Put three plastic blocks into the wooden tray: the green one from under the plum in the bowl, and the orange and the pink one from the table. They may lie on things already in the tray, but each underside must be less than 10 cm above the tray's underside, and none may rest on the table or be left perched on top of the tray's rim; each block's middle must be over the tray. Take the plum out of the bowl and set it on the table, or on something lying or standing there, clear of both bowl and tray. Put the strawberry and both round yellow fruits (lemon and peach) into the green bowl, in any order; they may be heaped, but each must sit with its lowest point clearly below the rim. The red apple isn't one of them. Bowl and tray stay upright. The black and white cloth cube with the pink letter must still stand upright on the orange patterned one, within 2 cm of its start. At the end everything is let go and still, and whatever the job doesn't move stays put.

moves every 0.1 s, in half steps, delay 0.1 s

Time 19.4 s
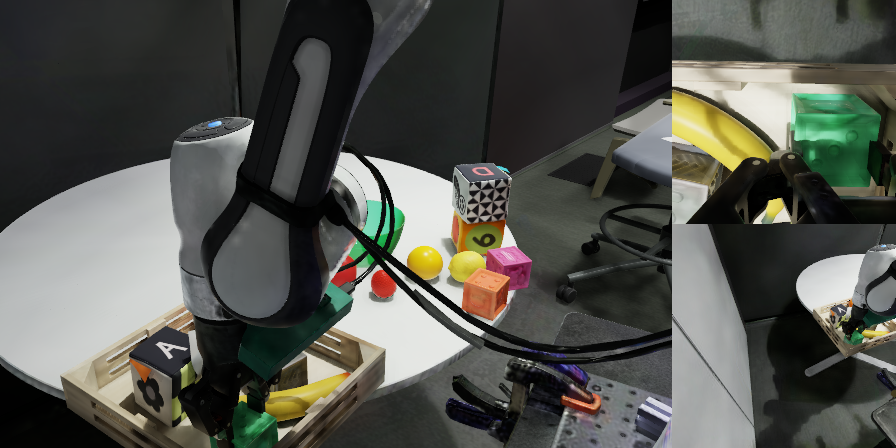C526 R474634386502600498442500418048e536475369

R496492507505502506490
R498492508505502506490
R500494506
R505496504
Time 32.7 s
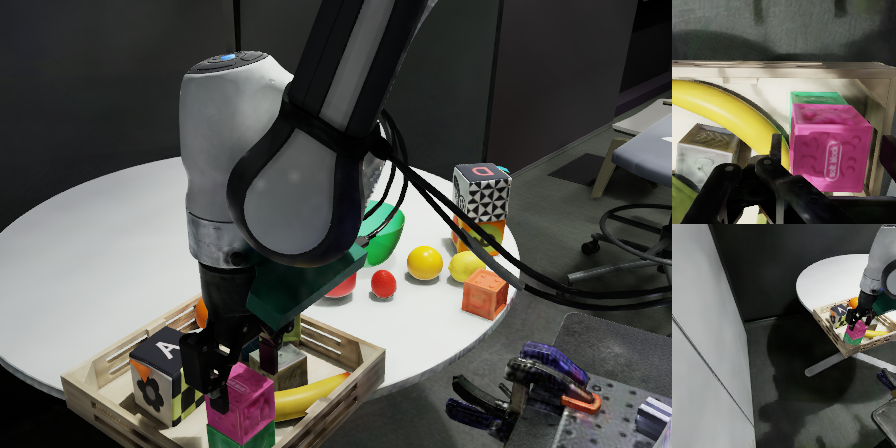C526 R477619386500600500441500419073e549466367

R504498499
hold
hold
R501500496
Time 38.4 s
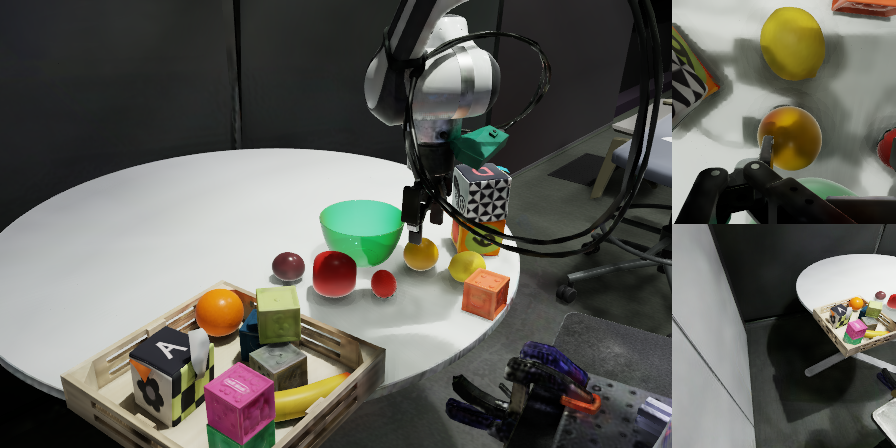C526 R538630490502600498449499414085e560483408

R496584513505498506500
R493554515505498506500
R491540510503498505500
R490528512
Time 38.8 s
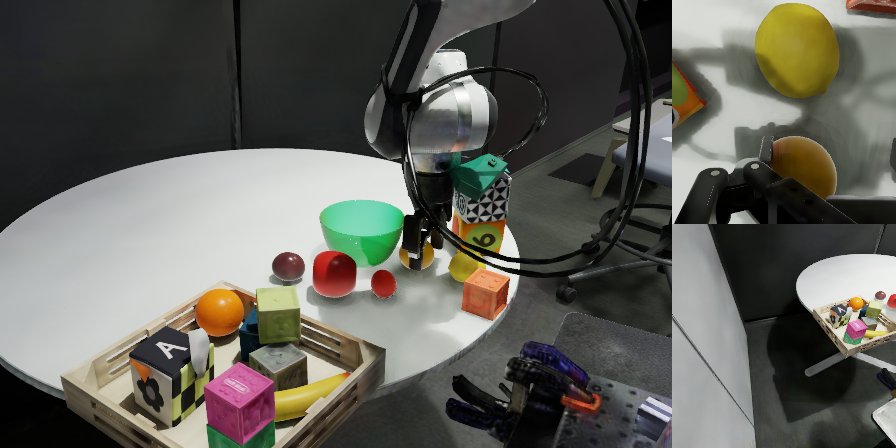C526 R539639489502600498449500414085e558489412

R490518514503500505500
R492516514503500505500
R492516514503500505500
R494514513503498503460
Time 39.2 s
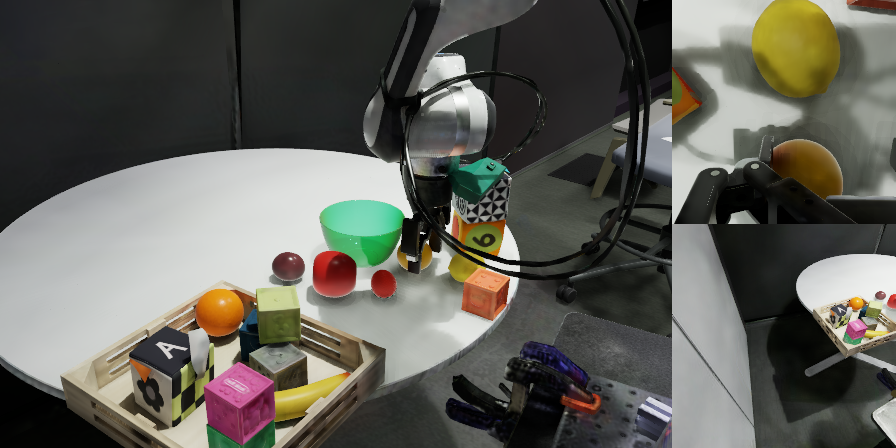C526 R538639490501600499449499414085e558490413

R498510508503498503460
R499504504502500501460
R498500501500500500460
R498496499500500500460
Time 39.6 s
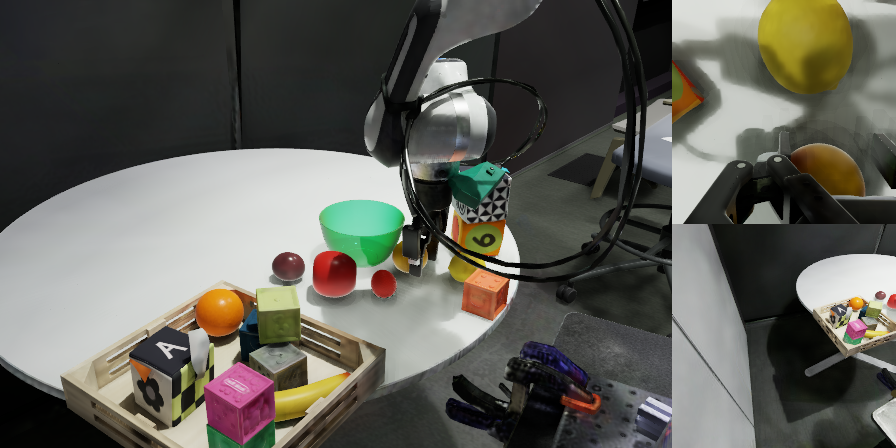C526 R538641491500600500449500414048e558491414

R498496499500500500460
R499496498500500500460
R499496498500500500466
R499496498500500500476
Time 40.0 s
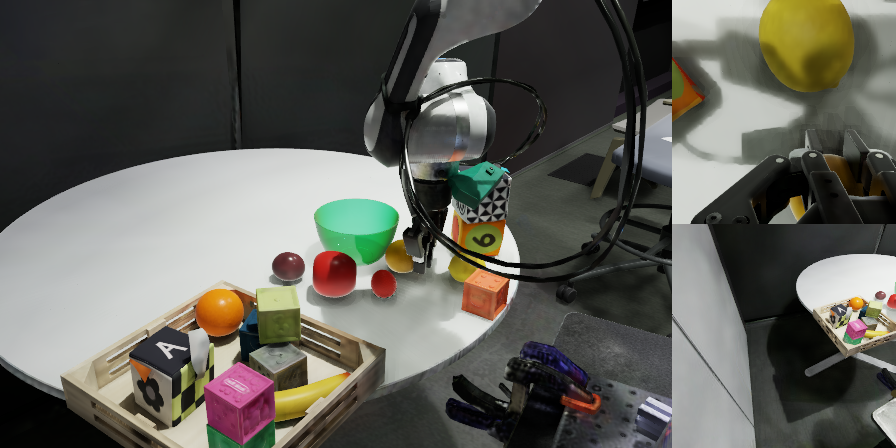C526 R538641492500600500449500414015e558491414

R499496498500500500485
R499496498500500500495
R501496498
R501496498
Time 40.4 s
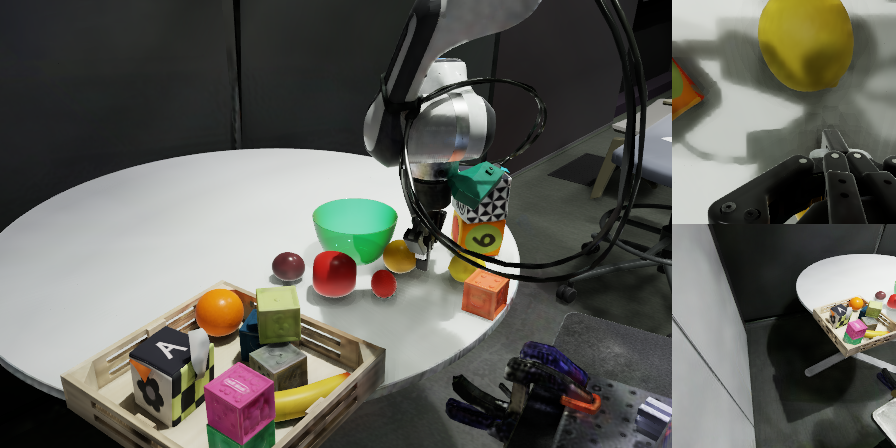C526 R538641491500600500449500414000e558491414

R501496498
R501496498
R502494494500500500540
R502490492500500500540
R502490494500500500540
R501492496500500500540
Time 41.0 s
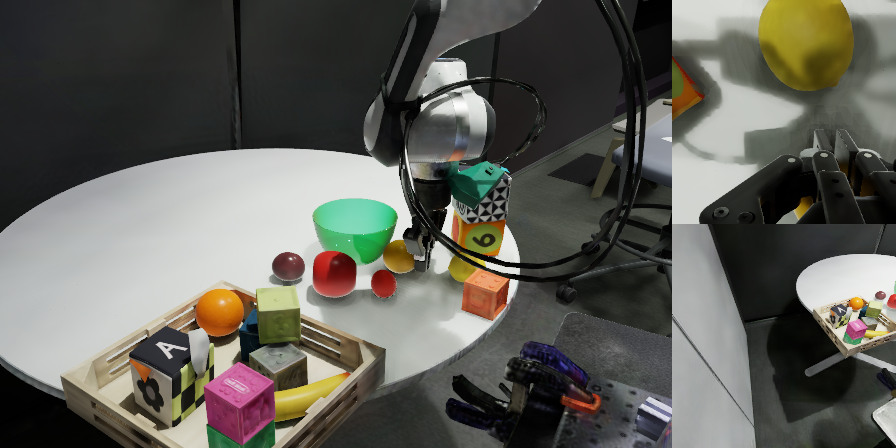C526 R537640492500600500449500414021e558491414

R501494496498500499540
R502496494498500499540
R505474485498500499540
R509454476498500499540
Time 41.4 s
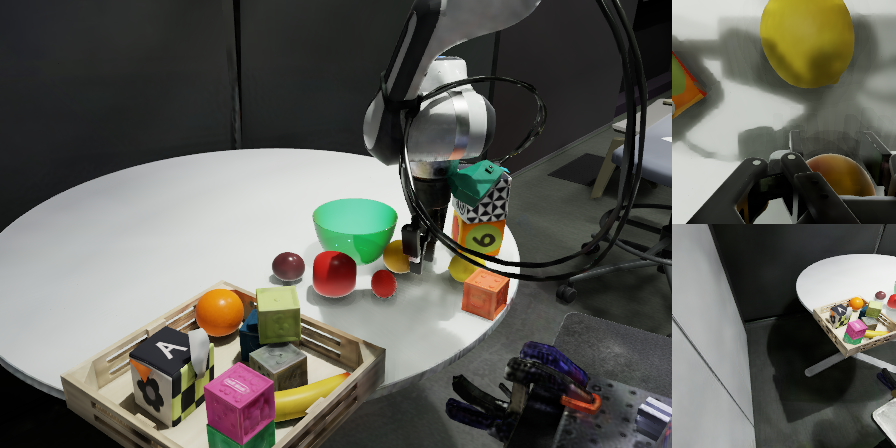C526 R537640492500600501449500414057e559490413

R509422476498500499531
R511396472498500499522
R512378472497500497513
R514372473
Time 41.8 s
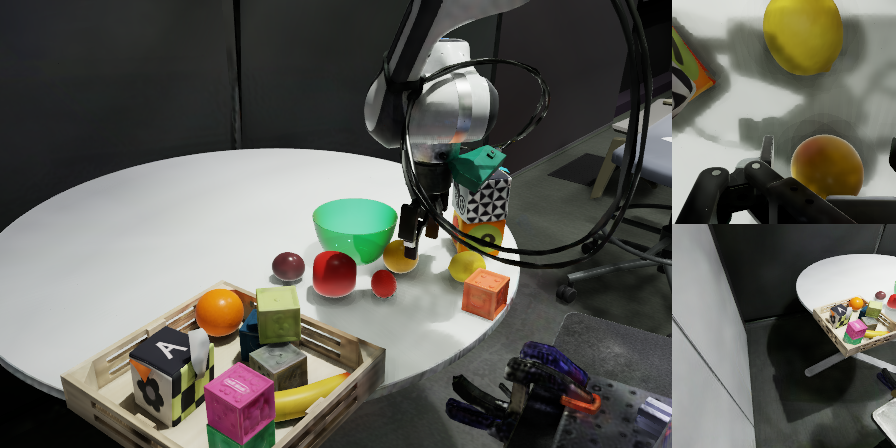C526 R536627492498600501449500414088e561483408

R514386481495500494500
R513404491495500494500
R515442492496500493500
R517472491498502493500
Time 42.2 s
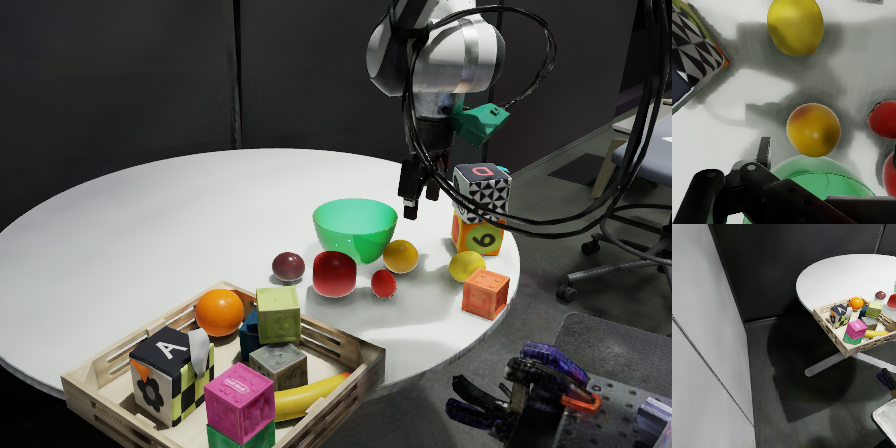C526 R535612493496600501450499414088e564476403

R518494489498502491500
R518502489497502491500
R518502489497502491500
R518502489497502491500
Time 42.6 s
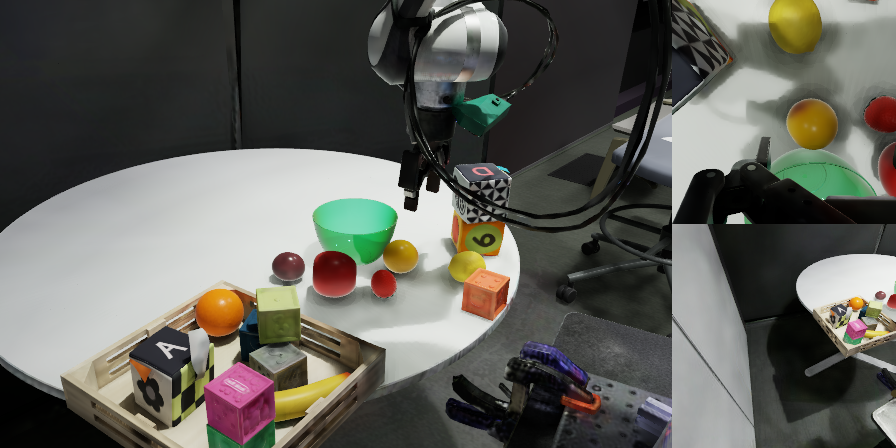C526 R536612492498600500450499414088e564475402

R513500491498502493500
R508500494
R503500497
hold
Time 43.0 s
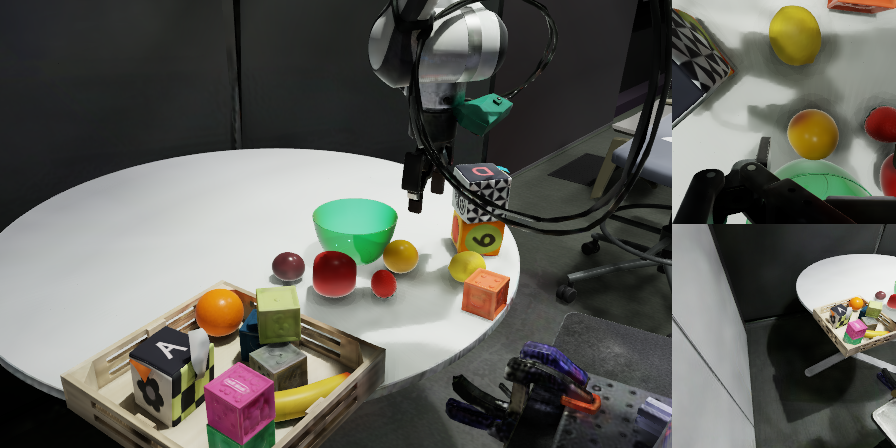C526 R537612491500600500449500414088e564475401

hold
hold
R486520506513500504500
R471542514525500507500
R459564517536502511500
